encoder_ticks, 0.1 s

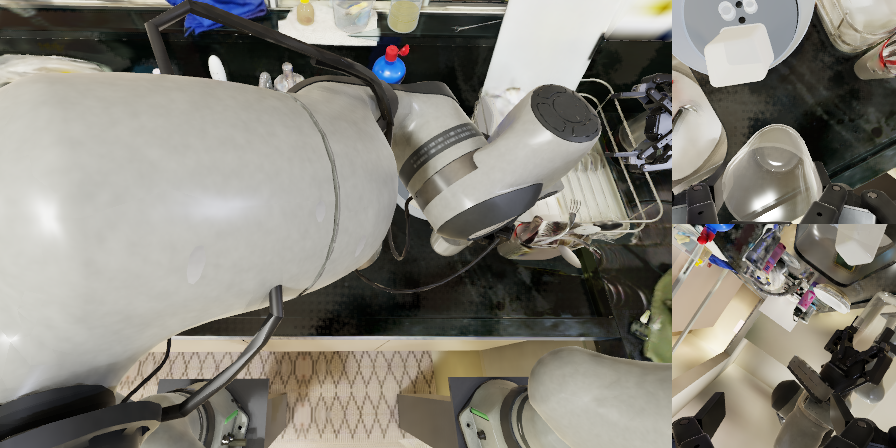R joints -42 18 -2 -110 58 59 5, 441 -404 521, 1 100 -7, -81 -4 -58, 88. L joints -24 7 -34 -122 9 132 -35, 321 -179 367, 9 -6 -99, -49 -87 1, 71. Camera 67 56 953, 42 -3 -91, -1 -100 2
1574,2250,2020,798,2706,2716,2101,88,1774,2129,1665,664,2149,3553,1651,71

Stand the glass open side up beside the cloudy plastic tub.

1574,2251,2020,798,2702,2716,2099,88,1750,2231,1678,704,2189,3531,1585,30
